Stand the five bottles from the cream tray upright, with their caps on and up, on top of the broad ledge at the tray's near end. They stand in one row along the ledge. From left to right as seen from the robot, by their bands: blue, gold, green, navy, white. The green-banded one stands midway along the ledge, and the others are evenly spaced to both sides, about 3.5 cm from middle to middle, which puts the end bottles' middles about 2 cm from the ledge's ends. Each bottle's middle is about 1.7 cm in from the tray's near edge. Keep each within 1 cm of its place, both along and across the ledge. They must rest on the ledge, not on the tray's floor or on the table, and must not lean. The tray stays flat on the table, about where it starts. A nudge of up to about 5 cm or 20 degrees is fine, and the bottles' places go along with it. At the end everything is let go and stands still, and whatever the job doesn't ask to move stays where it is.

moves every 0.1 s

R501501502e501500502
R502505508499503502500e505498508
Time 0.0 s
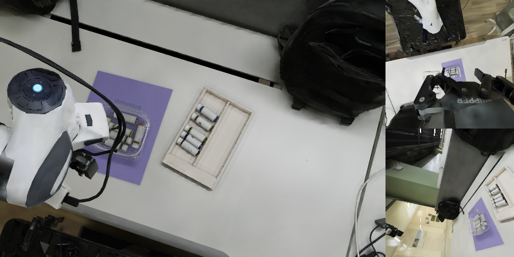C578 R434711275481597484415492552087e416645171

R505511518499507504500e510497518
R509520531498513506500e517496531
R512529544496519508500e523496546
R515538555494524510500e528497560
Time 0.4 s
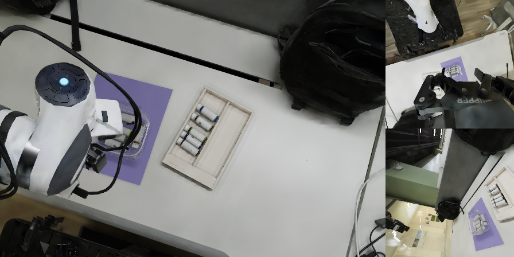C578 R438718281475596485422490562087e419645178

R519548564492528510500e530501573
R525559570490532509500e529507584
R532571572488536506500e526514592
R539583571486539502500e522523597
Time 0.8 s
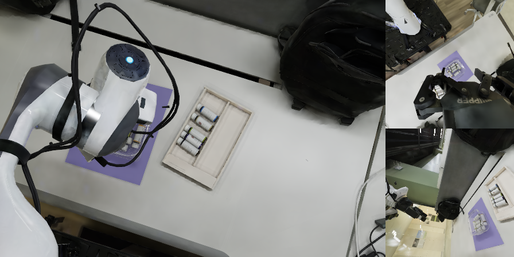C578 R446737298463592486447491584087e427646199

R546593567485541498500e517532599
R553600561484542494500e510542599
R560604553483542489500e502551597
R567604545484541484500e496559593
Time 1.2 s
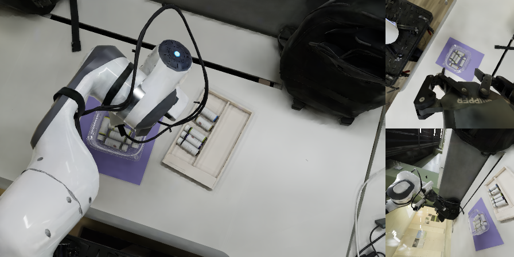C578 R461768312463592488487508599087e431657225

R573601537485540479500e490566586
R577595531487537475500e484571578
R578584526489534472500e479574569
R578572523492530470500e476575560
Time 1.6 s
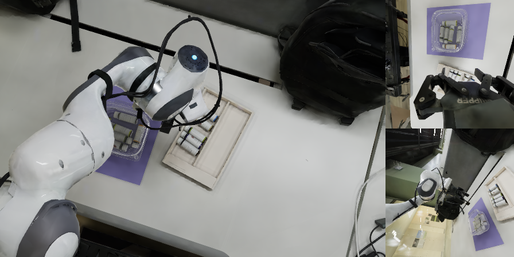C578 R484797317480597485528520594087e428675247

R575558521494526469500e474574550
R570545521496521469500e474571541
R562533521498517470500e475567532
R554522521500513473500e477560524
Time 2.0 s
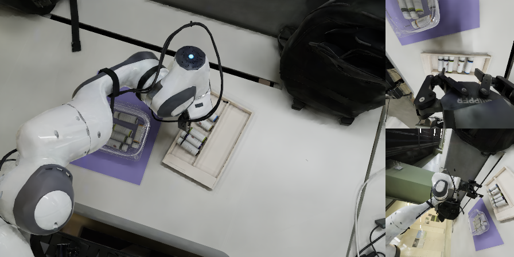C578 R503813320505598482552513584087e422694258

R544514521501510477500e479551518
R534507518502507481500e483541513
R524502515502505486500e488530508
R515498512502503491500e492518505
